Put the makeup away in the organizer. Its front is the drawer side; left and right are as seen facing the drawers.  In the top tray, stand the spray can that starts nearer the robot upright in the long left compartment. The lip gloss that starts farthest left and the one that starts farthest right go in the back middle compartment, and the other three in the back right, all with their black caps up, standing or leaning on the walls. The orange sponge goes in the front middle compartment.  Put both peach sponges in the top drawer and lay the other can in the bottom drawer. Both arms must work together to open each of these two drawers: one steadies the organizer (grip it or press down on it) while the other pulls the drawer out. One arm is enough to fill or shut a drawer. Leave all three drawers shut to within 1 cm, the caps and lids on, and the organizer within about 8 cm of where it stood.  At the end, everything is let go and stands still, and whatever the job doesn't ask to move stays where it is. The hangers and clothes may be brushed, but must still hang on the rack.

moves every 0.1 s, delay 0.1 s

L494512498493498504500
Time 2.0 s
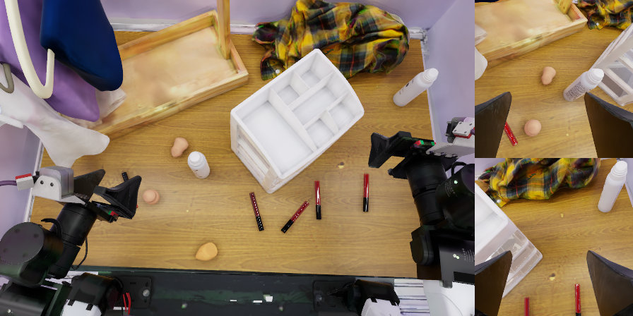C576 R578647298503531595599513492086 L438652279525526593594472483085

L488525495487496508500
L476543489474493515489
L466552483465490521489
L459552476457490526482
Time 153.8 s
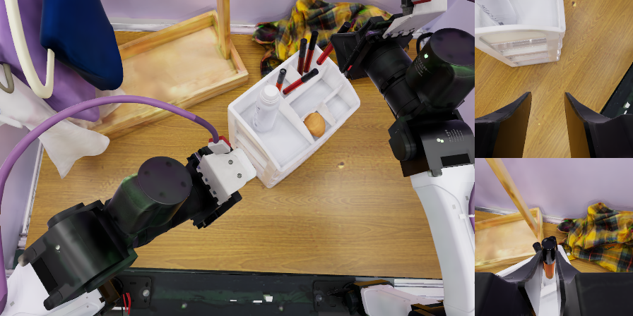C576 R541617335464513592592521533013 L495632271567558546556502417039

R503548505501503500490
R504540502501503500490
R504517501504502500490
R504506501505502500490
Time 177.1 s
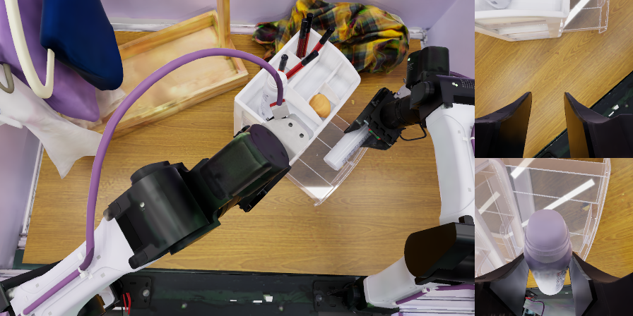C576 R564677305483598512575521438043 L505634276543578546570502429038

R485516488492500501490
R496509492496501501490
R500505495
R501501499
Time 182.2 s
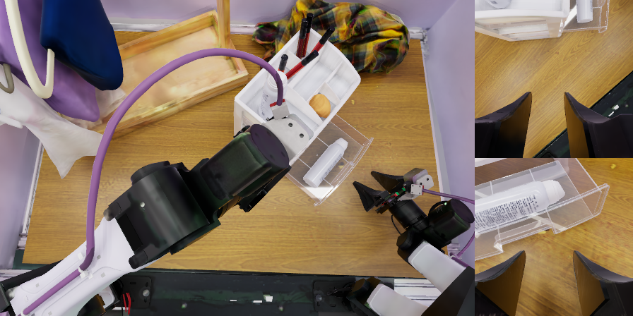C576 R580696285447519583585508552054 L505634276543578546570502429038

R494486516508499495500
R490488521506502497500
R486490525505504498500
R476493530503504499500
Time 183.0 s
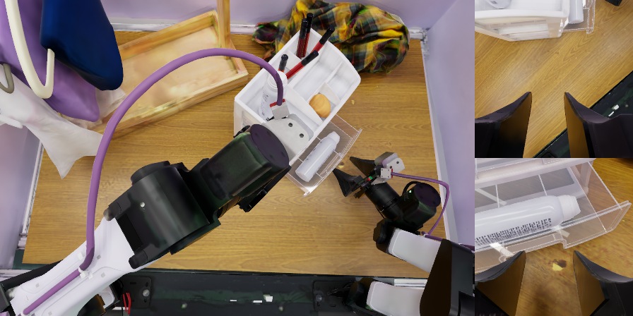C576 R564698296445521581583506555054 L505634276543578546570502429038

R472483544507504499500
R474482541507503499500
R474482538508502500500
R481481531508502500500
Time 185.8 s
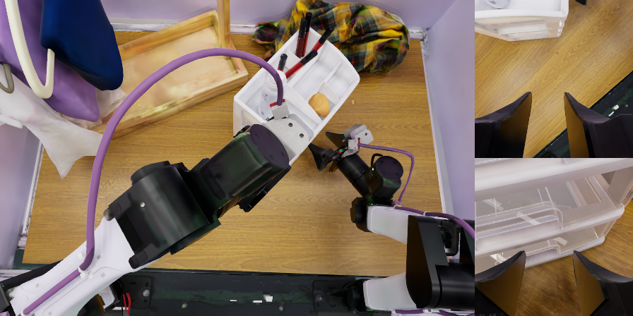C576 R551694311445517582583501555054 L505634276543578546570502429038

hold
R500502499
hold
R500502499
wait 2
R502502494500498500500
R503502489500495500500
R515504478498496500500
R527507468495497501500
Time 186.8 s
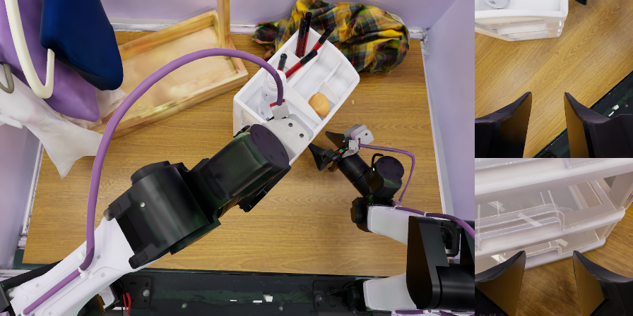C576 R551693310442515580581501558054 L505634276543578546570502429038

R534509466490500501500
R530512467485500502500
R522499477487499502500
R520487485490500501500
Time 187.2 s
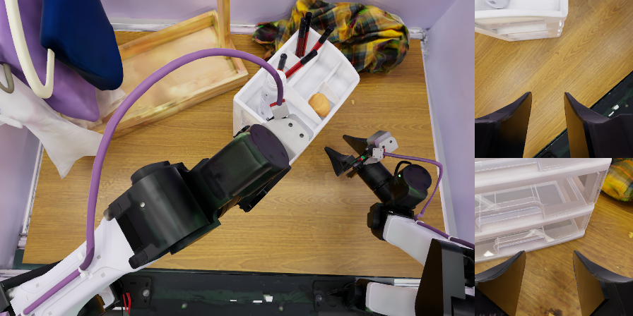C576 R562686305444514581582500557054 L505634276543578546570502429038

R518483492494501500500
R515485497496501500500
R509505494493501501500
R505519493490501502500
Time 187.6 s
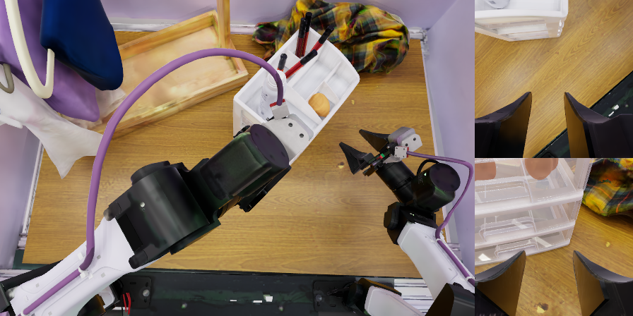C576 R566674305444510582582495557054 L505634276543578546570502429038

R503523492490501502500
R504521493491501501500
R504519494492502501500
R504519494492502501500
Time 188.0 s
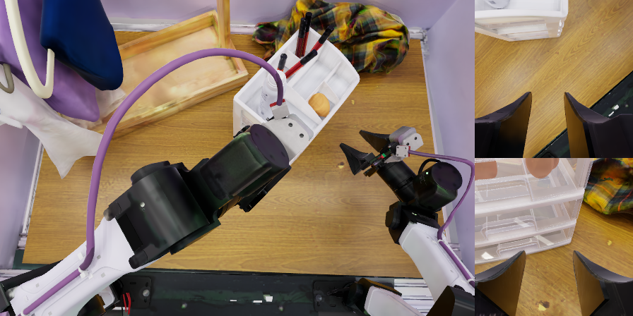C576 R566676305443512582582498557054 L505634276543578546570502429038

R504516495493502501500
R503514496495502501500
R502511497496501501500
R501509498
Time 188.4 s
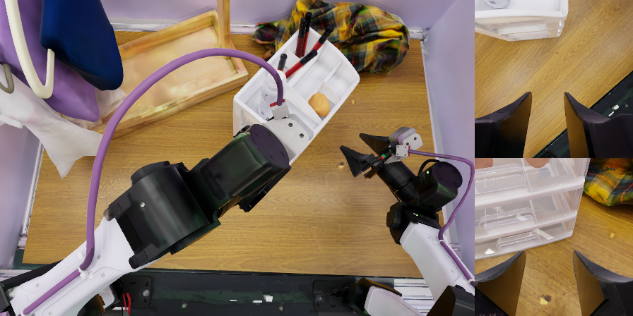C576 R567678304444515582583500556054 L505634276543578546570502429038

R500507498
R500505498
R499502498
R500501499
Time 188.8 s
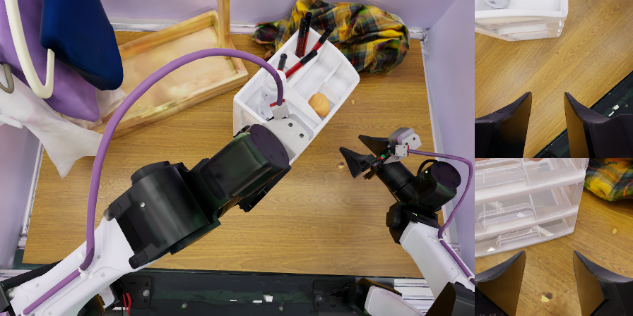C576 R567680303444516581583502556054 L505634276543578546570502429038

hold
hold
hold
hold
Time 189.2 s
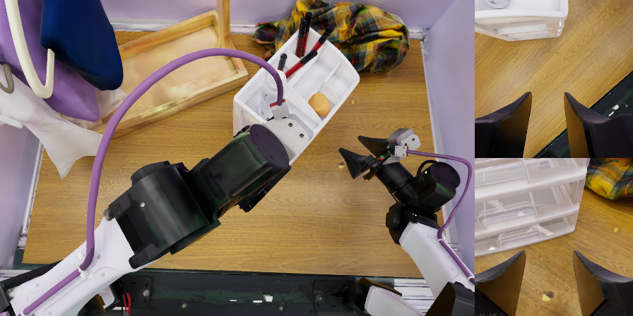C576 R567680303444517581583502556054 L505634276543578546570502429038

hold
hold
hold
hold
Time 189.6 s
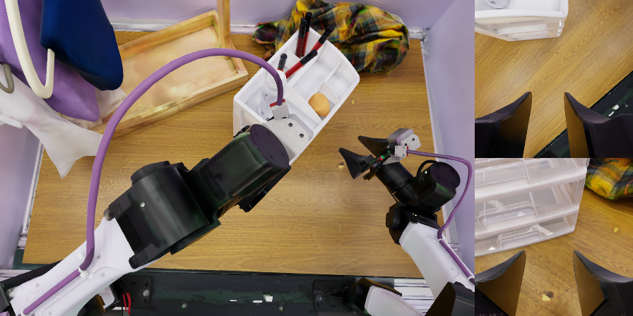C576 R567680303444517581583502556054 L505634276543578546570502429038

hold
hold
hold
hold
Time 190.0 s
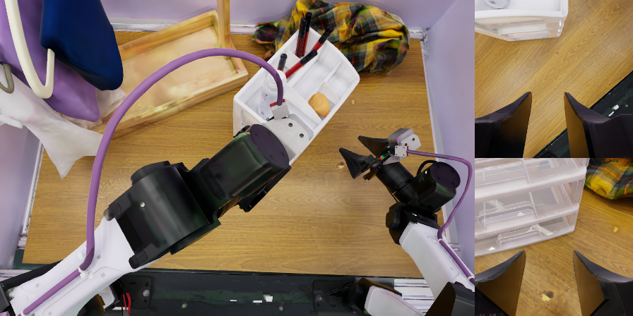C576 R567680303444517581583502556054 L505634276543578546570502429038

done
